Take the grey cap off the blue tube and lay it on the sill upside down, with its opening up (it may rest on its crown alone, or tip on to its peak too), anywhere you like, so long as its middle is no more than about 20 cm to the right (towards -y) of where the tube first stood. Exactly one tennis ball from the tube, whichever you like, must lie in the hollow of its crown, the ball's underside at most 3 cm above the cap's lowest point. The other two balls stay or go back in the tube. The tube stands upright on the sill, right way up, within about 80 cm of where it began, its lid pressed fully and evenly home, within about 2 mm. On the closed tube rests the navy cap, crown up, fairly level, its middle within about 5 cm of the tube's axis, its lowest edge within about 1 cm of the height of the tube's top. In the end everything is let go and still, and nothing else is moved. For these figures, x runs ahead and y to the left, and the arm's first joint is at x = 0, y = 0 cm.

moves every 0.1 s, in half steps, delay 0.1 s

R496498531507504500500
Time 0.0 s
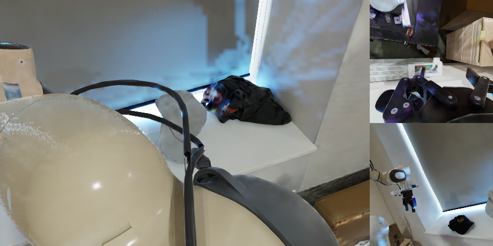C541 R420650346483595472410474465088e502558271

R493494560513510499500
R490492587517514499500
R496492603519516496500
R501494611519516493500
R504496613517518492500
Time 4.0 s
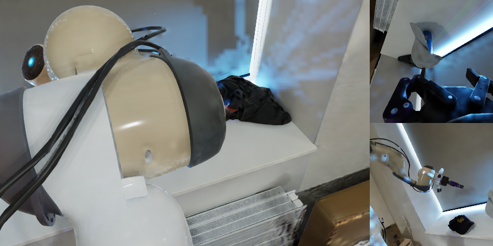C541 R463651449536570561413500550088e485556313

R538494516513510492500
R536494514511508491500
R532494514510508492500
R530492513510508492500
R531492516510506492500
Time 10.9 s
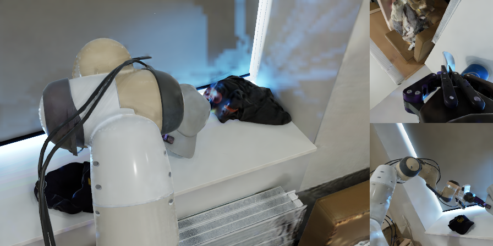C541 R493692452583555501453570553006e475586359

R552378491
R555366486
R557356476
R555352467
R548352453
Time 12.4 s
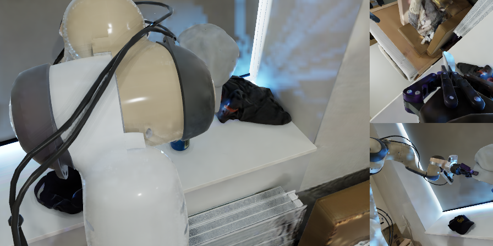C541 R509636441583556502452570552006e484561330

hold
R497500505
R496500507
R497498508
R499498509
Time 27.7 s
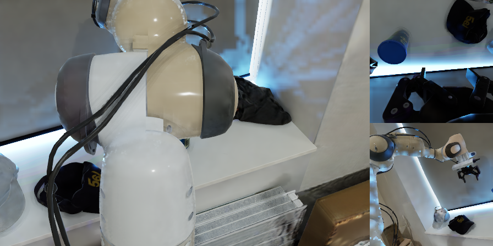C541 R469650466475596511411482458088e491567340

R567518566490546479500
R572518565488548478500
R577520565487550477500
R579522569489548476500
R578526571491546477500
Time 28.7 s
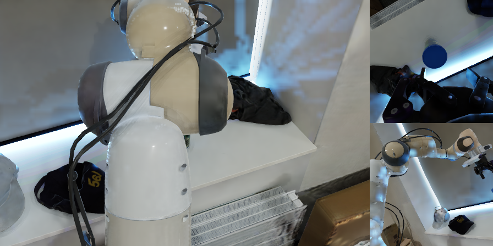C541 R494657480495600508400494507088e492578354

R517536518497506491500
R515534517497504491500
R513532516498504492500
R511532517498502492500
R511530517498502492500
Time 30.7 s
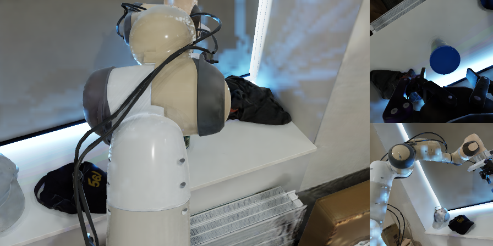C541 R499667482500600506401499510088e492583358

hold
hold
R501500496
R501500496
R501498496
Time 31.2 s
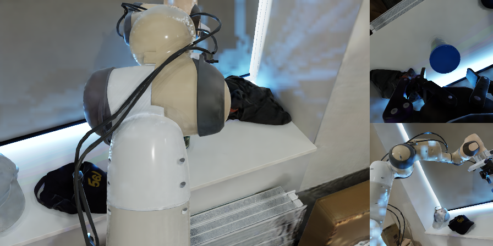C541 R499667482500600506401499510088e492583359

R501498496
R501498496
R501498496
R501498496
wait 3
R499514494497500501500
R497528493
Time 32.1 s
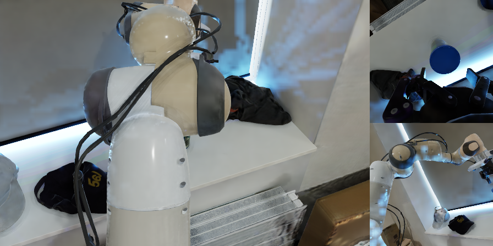C541 R499667482500600505401499510088e492583359

R497530493
R496536492496500499500
R494536491
R494534491496500499500
R493528493
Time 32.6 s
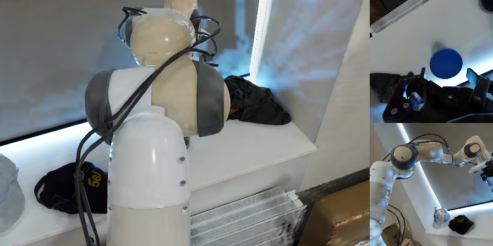C541 R499671481500600503401500510088e492584360

R493526493
R493524493497500501500
R493524493
R493522493
R493522493497500501500
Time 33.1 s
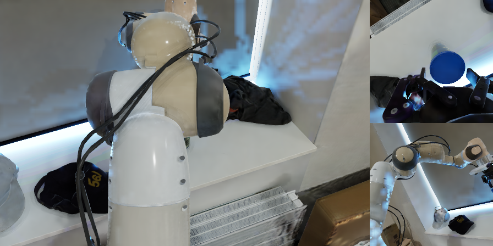C541 R499675480500600501401500510088e492586361

R494516494
R494512494
R493508496
R493506496
R493506496
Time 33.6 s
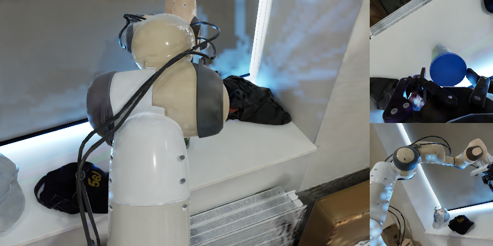C541 R499677480500600500401500510088e492586361

R493506496
R493506496
R495506497
R497504498
hold
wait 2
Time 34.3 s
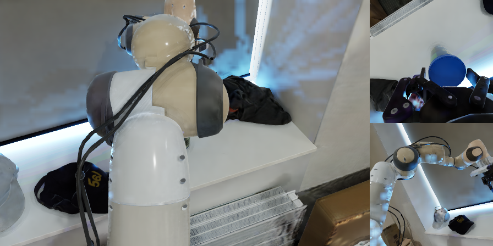C541 R498678479500600499401500510088e491586361

hold
R499498502503500499472
R502498501503500499472
R502498501503500499476
R503498499501500498483
R503498499501500498483
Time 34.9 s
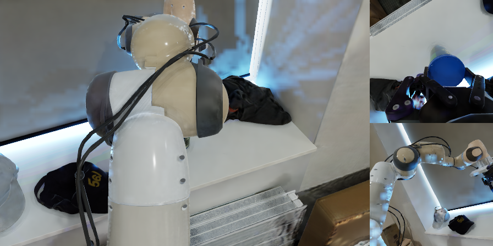C541 R498677479500600500401500510077e491586361

R503498499500500500483
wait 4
R502502497
R502506494
R500510493
R499514490
R501514491
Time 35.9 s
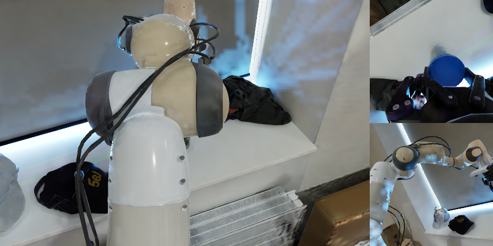C541 R498677479500600500401500510077e491586361

R500514493
R500514493500500507490
R499514494500500514490
R497514493500500522490
R500514493499498526490
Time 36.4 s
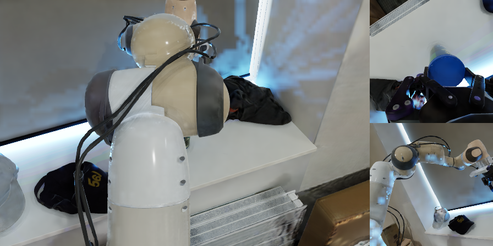C541 R498678479498600501401498511077e492585360

R497514493500496529490
R492514494502496530490
R486516496501496532490
R482516495501496532490
R478506497501494527490
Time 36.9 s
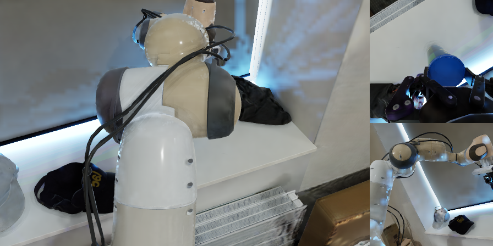C541 R501677478485599503402485512077e496584359

R476496501500494522490
R474484499499494516490
R477472502497494512490
R491460499496494507490
R504450501494496501490
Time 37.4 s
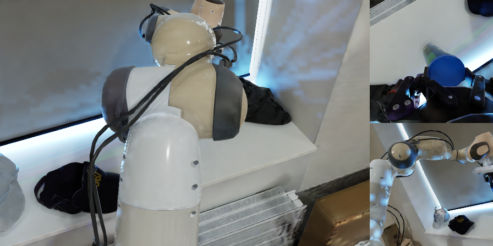C541 R499675479478597505403478511077e498584359

R531454501494496491490
R549462499493498481490
R559474498493498478490
R540486498494498484490
R532490499493500486490
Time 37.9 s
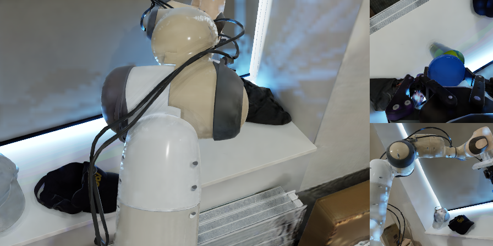C541 R505669479485599504402485510077e498583358

R527492499493500486490
R527490499493500486490
R524490499493500486490
R522490500493500488490
R522492500493500488490
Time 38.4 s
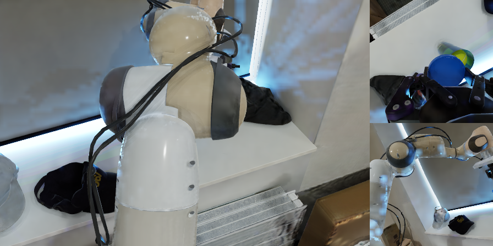C541 R511668479493600503401493511077e497583358

R521492502493500488490
R521492502493500488490
R513494502493498493490
R507496500493498496490
R503498502495500497490
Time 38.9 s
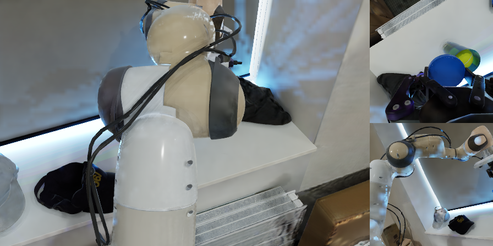C541 R514667479499600503401498511077e497583358

R503498502495500497490
R502498501495500497490
R501498503494498498490
R501498506
R502500508
R503504509
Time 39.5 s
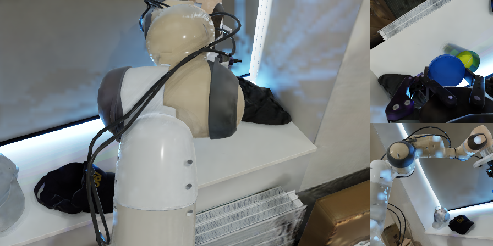C541 R514666478500600500401499510077e497583359

R503506507
R502504504
hold
hold
R499496497
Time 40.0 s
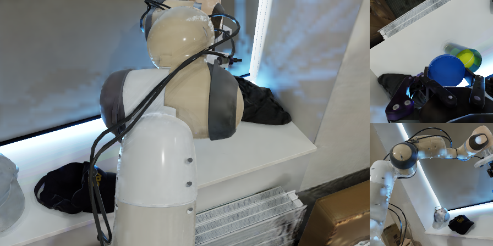C541 R514667479500600500401500510077e497585360

R499496497
R499498497
R499498497
R529504493502510501490
R558510488501520503490
R561510488501522503490
R571522487502524504490
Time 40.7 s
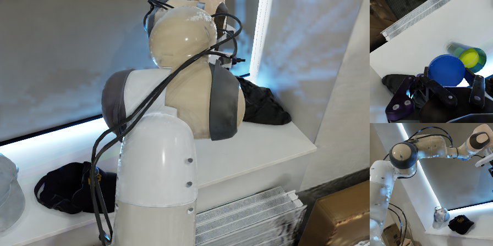C541 R519667479501600500401501515077e498586360

R571530487504526505490
R564536490504524505490
R554556495506520506490
R543574500507516504490
R533584505507514504490
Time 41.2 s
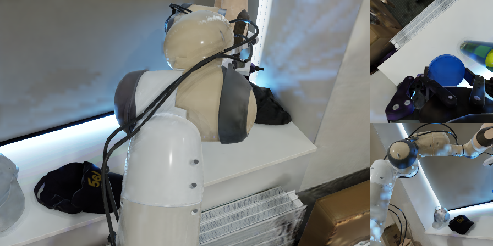C541 R534671475501600498404502527077e502587361

R518594505507510504490
R507600507507508504490
R503602507508506503490
R498582506508506503490
R497582508508504503490
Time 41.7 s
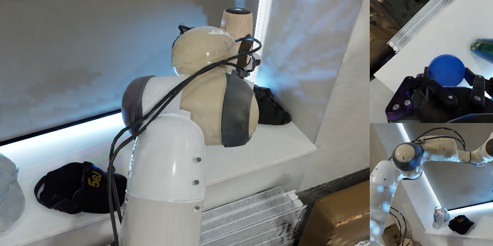C541 R538690475501600498405502530077e504592364

R495584511509504504490
R496588514509504504490
R494598513509504504490
R492602509507504504490
R490606508507504504490
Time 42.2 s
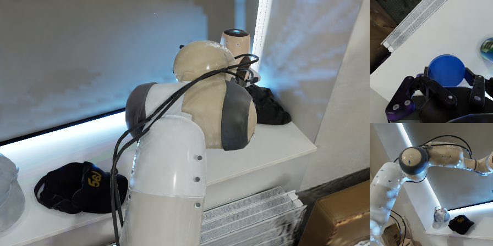C541 R539705476502600499405502531077e504598367

R490580508507504504490
R492578509507504504490
R492580509507504504490
R493572510507502504490
R494564513507502504490
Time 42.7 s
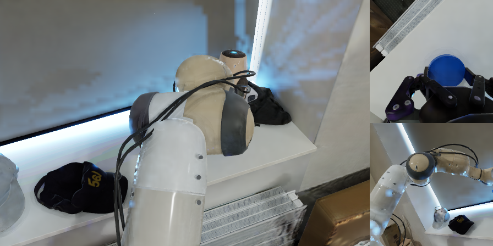C541 R538719474502600498405502532077e505604370

R494548516507502504490
R495534518508502506490
R494522516507502504490
R495516511507502504490
R495510511507502504514
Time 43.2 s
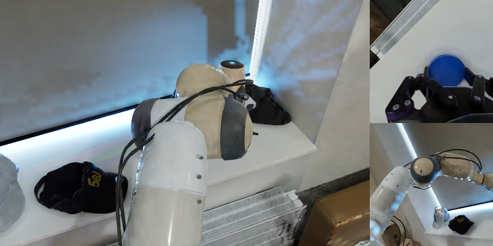C541 R538727474502600497405503531077e505608372

R495508511507502504511
R495508511507502504511
R495508511507502504500
R495508511507502504500
R496506509507502504500
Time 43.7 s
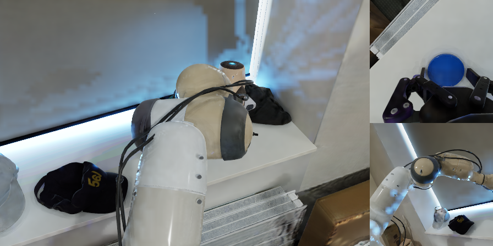C541 R538727474502600498405502532088e505609372

R497506505
R499502502
hold
hold
hold
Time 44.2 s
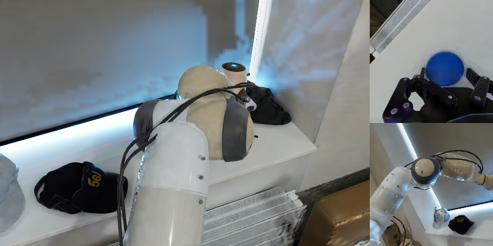C541 R538728475500600501406500533088e506609372

R495476497
R495454497502500501500
R494440498506496502500
R491430496512490501500
R482436488521480502500
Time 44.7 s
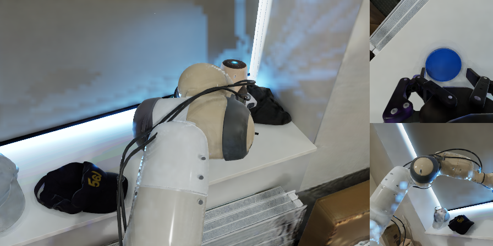C541 R538724477500600503405499531088e506607371

R473446479527474503500
R466460468529468507500
R463468461529466507500
R462472456527466506500
R462474456527466506500
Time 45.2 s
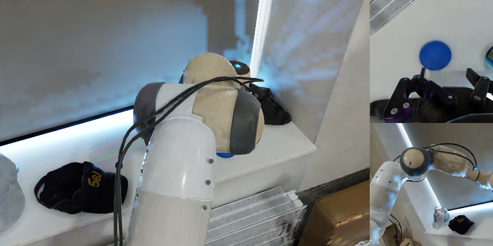C541 R534717479495597522401492514088e508597366

R460478456526464508500
R460480459528464509500
R461482462528464509500
R462484463528466509500
R461484464528466509500
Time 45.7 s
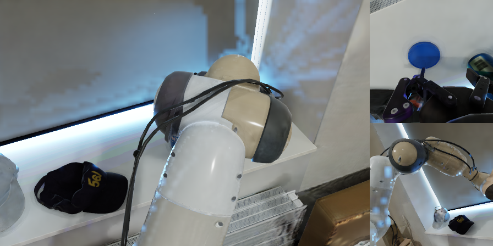C541 R527715476482591539402485489088e518591359

R459486468529466510500
R460488473531466511500
R461494479531464511500
R459496482533464512500
R457494486533464515500
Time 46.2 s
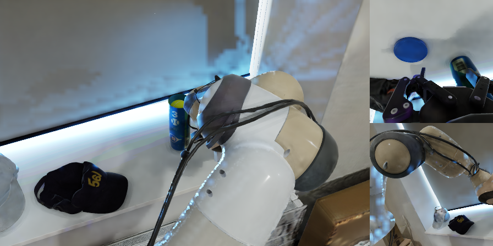C541 R520711471466580550408483465088e535592350

R461488493535466516500
R468484498538468516500
R471482500538468516500
R468482498539466514500
R463482494538464516500
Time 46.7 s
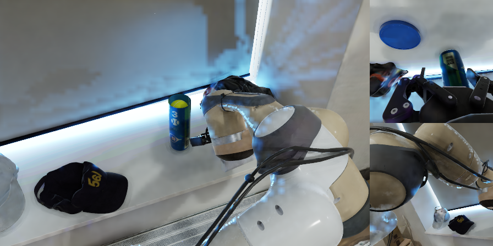C541 R515707470450564558418487444088e552603340

R461484491538462516500
R468482491539464514500
R478482493541464511500
R485488497529474507500
R488498499517482507500
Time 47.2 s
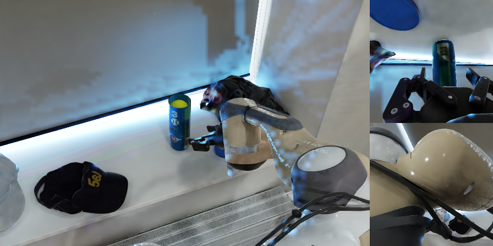C541 R512702469435547560431498428088e562616331

R486504500507488504500
R481508499502490504500
R482508498501490503500
R483510496499490502500
R488510497499494502500
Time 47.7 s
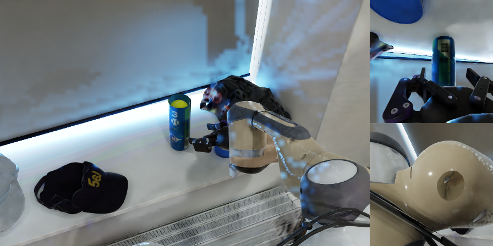C541 R511701469432542560434501425088e565621329

R493510500
R496510499
R497508501
R500508500
R500506500
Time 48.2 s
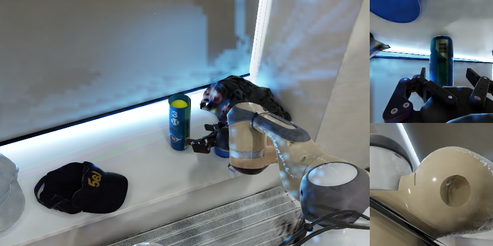C541 R510702469430541559436500423088e565622329

R501502498
hold
hold
hold
hold
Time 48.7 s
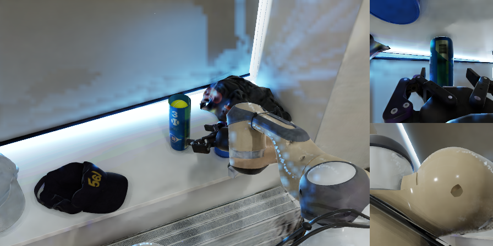C541 R510702469430541559435499424088e564622330

hold
R499506516498504499500
R497512537497508498500
R474516553498506499500
R451518563
R440516561
R441514557500504500500
R454512547
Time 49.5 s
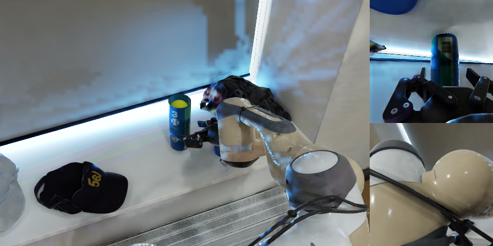C541 R503704476431543558436499423088e561623337

R468510537502504501500
R481508528
R487508523
R491508518503504502500
R492508512
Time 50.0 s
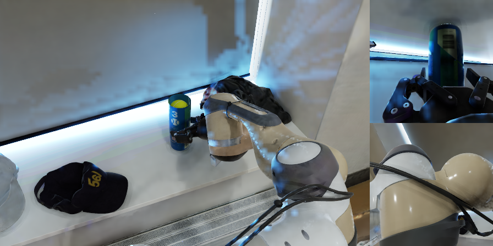C541 R496704481430544556437499422088e557624343

R495508511
R499508509
R501508510502504501467
R501508510502504501467
R501508510502504501471
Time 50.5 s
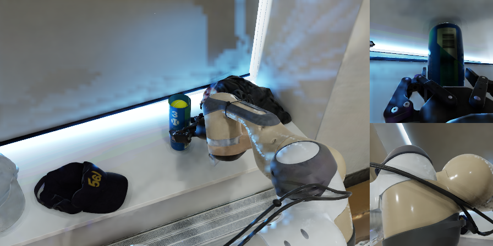C541 R495704481430544556437499422080e557624343

R500508507502504501480
R498508506502504501482
R498508506502504501482
R499508504502504501482
R501508503
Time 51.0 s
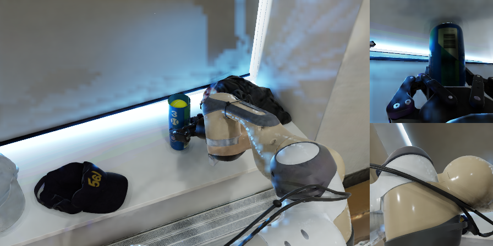C541 R495704482430543557436499423073e557625344

R500508500
R501508498
R502508497
R491490492500498500490
R479474484496496502490
R484440487497496501490
R489408488498498499490
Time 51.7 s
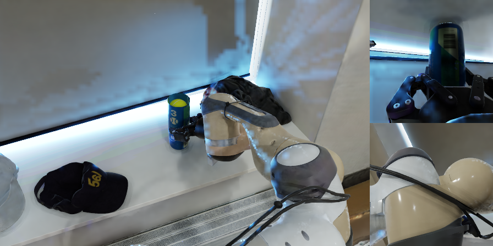C541 R495704483430542558436499424073e557625344

R492386480494500494490
R493378467489502488490
R480392436479500477490
R466410410471500468490
R471438411471500471490
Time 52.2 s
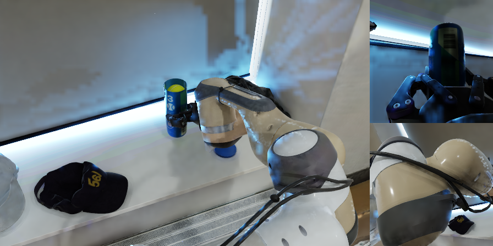C541 R492689484433545559434500425073e554615343

R466460400467500466490
R462474395462502463490
R473488407467502466490
R472488405463504461490
R473486400461506457490
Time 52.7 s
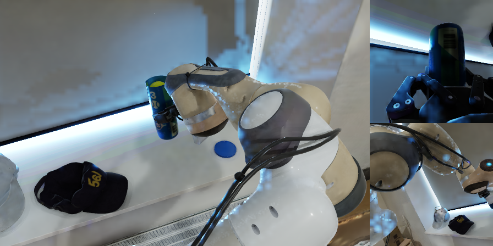C541 R482682472440564549435499424073e540589341

R467486391457508457490
R462484384453510454490
R483484402462510463490
R489486401465510462490
R489490397467510463490
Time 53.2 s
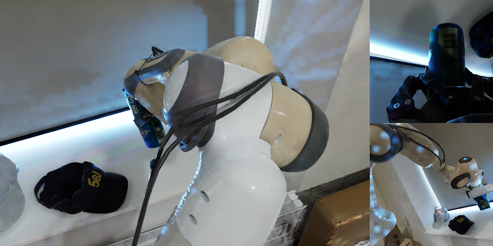C541 R471680461453580538434496425073e520573339

R501498409470510470490
R490500407471510468490
R483502402471510468490
R489502411473508472490
R483502407474508471490
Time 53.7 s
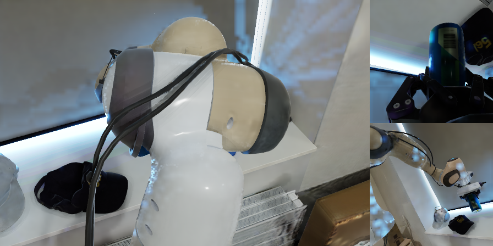C541 R462680451466590527431496427073e505565334

R482502404474510471490
R491504412477510473490
R485506411479510474490
R484508408480510472490
R490508414481510475490
